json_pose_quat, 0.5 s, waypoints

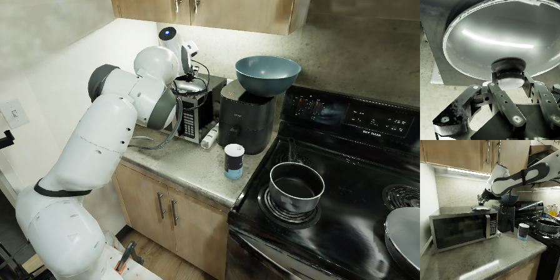R 868 227 335, 67 18 -72, -23 97 3, 40. Camera -117 -436 771, 71 39 -58, 48 -88 0
{"arm": {"position": [0.868, 0.227, 0.335], "rotation": [0.367, -0.103, 0.923, 0.059], "gripper": 0.040}}

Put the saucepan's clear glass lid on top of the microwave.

{"arm": {"position": [0.877, 0.231, 0.327], "rotation": [0.359, -0.113, 0.925, 0.046], "gripper": 0.000}}
